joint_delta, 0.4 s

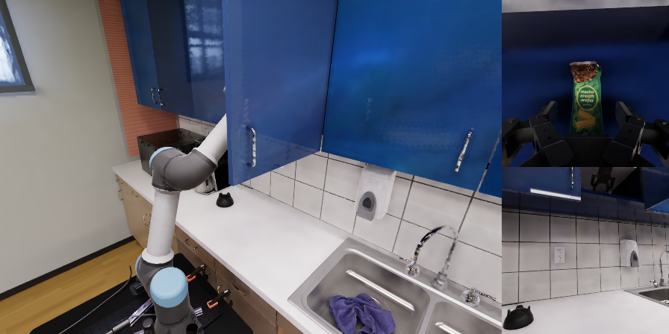R joints -184 -74 34 -92 -91 1, 668 87 682, 66 -6 -75, -9 -100 0, 70. Camera -235 -624 872, 65 65 -38, 71 -71 0

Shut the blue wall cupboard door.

R500509468524500500499
